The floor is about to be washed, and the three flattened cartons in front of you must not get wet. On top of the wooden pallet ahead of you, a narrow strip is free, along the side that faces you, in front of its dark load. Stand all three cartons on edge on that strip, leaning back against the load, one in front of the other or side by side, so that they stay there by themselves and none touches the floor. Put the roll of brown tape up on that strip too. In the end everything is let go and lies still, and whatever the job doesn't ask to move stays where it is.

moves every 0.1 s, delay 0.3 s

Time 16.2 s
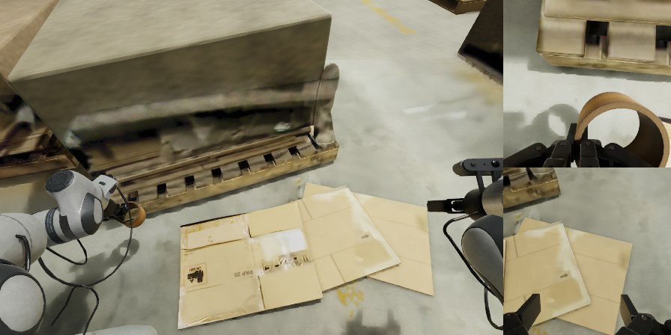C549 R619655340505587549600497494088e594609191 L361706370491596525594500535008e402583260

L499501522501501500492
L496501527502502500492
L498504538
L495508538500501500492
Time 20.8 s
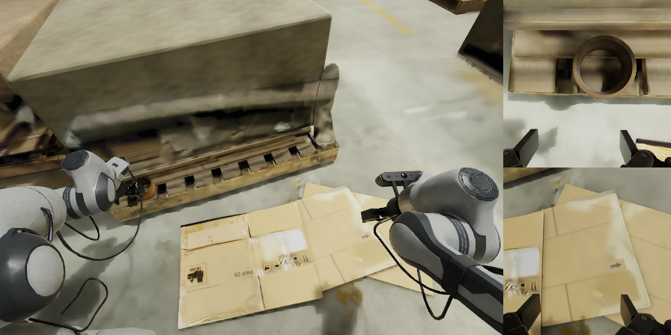C549 R584684349487594533599511507088e605592214 L367703387492596528596499529089e402584272

R484515507498498502500 L515506484499502497500
R486512506498499502500 L515508485499502497500
R481516504498498503500 L521511483498502496500
R473526507497497503500 L528516477497502495500
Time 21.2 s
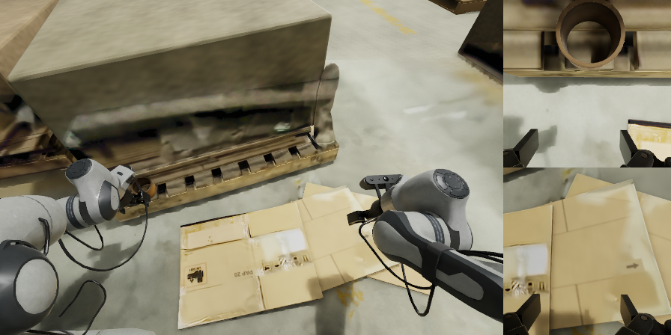C549 R576692351483595528598514510088e605588224 L374707380498597525596496527089e402583267

R483517508498498502500 L517508486498502497500
R485514506498498502500 L516508487498502497500
R480516504497497503500 L521511482498502496500
R474525506496497503500 L528515477498502495500
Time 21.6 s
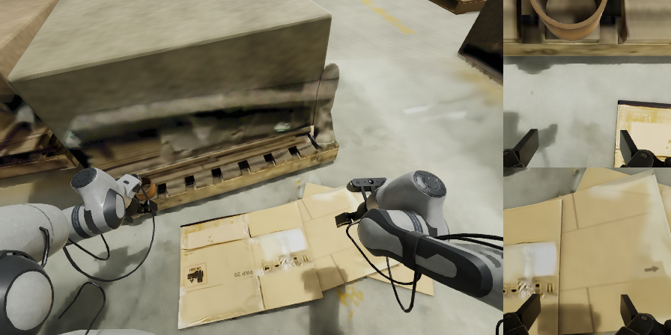C549 R569699353480595525598518512088e605585234 L382712373503598521596492525089e402583264

R483517508 L517509485499502497500
R485514506499498502500 L516509487498502497500
R480516504498497503500 L521511483497502496500
R474525507496498503500 L527516477497502495500
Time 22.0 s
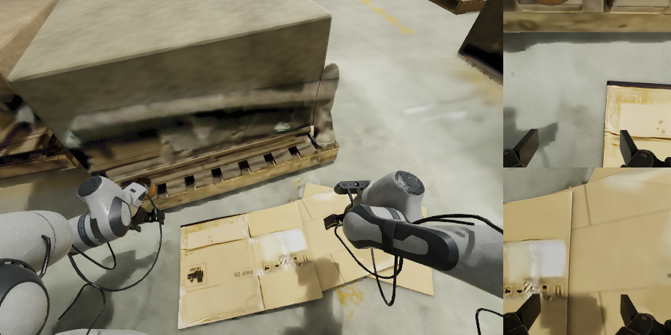C549 R560708355476595519597522515088e602583248 L391717365508598517597488523089e402583262

R483518508498499502500 L517509486499501497500
R484514506498498502500 L516508487499502497500
R481516504498497503500 L521511483498503496500
R474525507496497503500 L528515477497502494500
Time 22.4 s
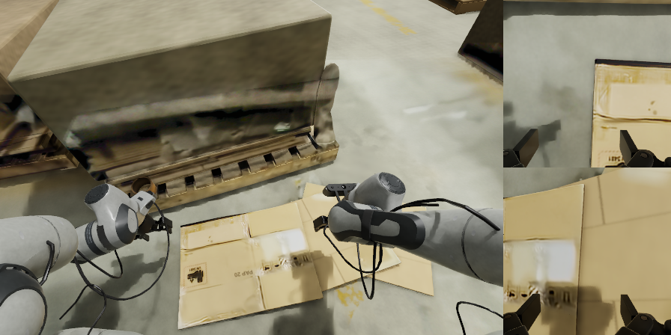C549 R553715357472595515595525516088e598583258 L398722358513598513596484521089e402583261

R483518508 L517509486499501496500
R485514505498499501500 L515509487499502498500
R482517501498498500500 L519514482498502498500
R477526502496497500500 L524518477497502497500
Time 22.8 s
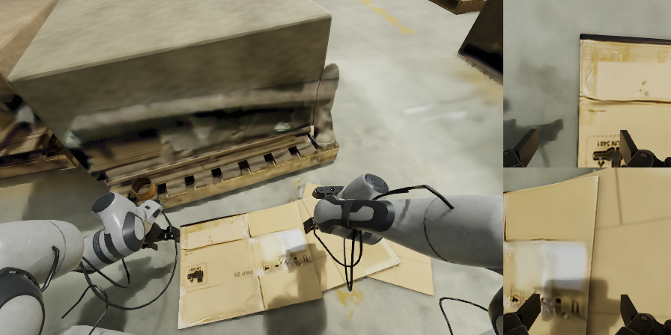C549 R544724360469594510594529519088e591586270 L407727350519598509596479520089e402583261

R483530501496499495500 L519521481498501501500
R489527496497500491500 L515524482498501504500
R493520493498500492500 L512520486499501505500
R495518493498501491500 L509518489499500505500
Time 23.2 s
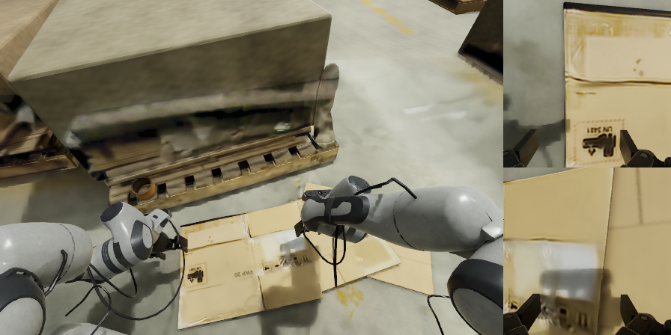C549 R537733360469595504593529520088e584589278 L414733343522597504596478518089e403583263

R501518494497501490500 L506516491499500506500
R499518492498500490500 L505518489499500506500
R497514494499501492500 L504514492500500505500
R501506499499501496500 L502506496
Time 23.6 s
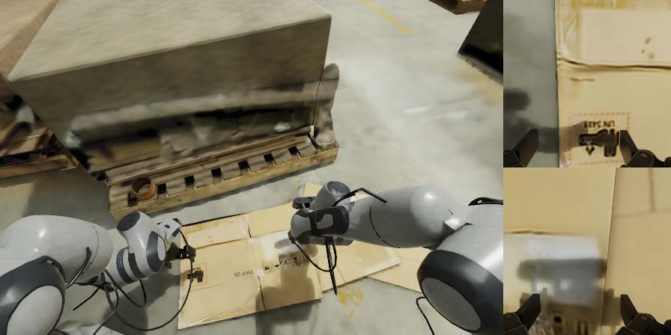C549 R534741358479598501596520519088e579593284 L418740337516599502597484518089e406583269

R500506501500500498500 L502505499500500501500
R500507501 L501507500500500501500
R499510500500500498500 L501509500500500502500
R498506501 L501506500
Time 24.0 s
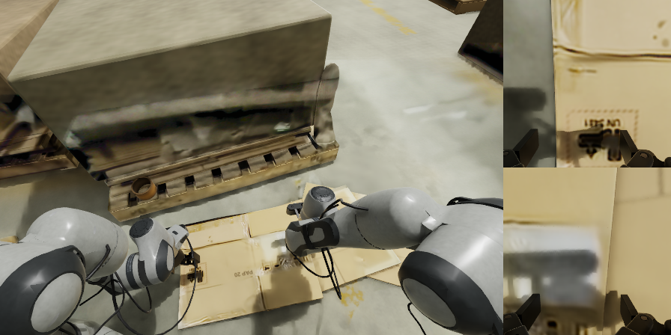C549 R533747355491600498598510518088e573596286 L420746334509600502598490518089e410585276

R498504502 L501503500
R500504501 L501504500
R500505500 L501505500
R499504501 L501505500
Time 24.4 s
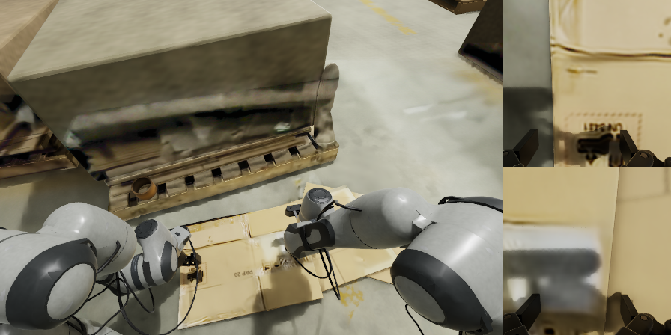C549 R533749355492600498598508518088e572597287 L420749334508600501598492519089e412586280

R499503501 L500503500
R499503501 L500502499
R499504501 L500502500
R499504500 L500502500
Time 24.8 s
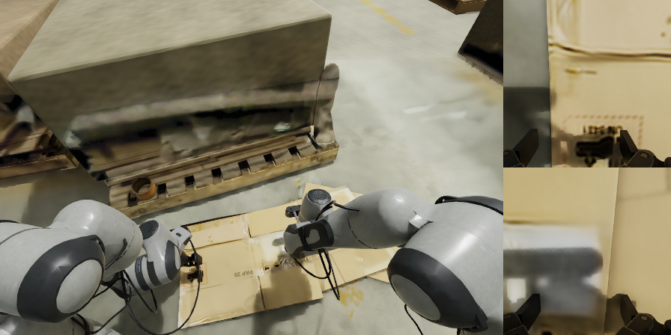C549 R533751355493600498598508518088e571598288 L421751334508600501598492519089e414586282

R499502501
hold
hold
hold
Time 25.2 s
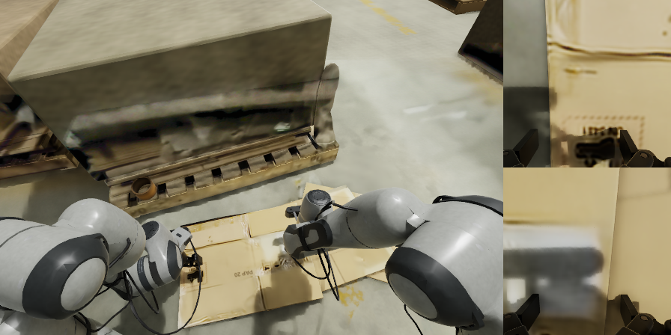C549 R533752355493600498598508518088e571598289 L421752334508600501598492519089e415587284

hold
hold
L500502502500501499500
L500503505
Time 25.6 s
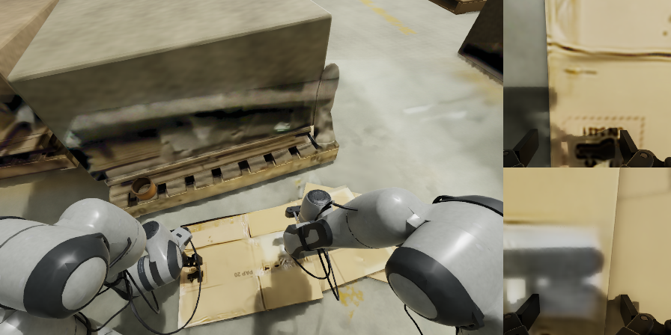C549 R533752355492600498598508518088e571598289 L421752334508600501598492518089e415587284

L501504507500501498500
L501504506
L501504503500500497500
L501505501
L501505501
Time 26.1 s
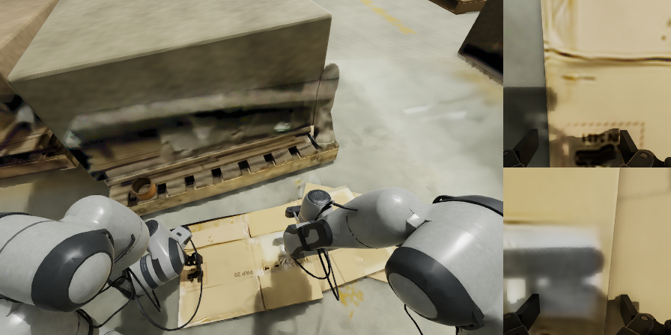C549 R533752355492600498598508518088e571598289 L421753336509600502598491517089e416588286

L501504501
L500503501
L500500500
hold
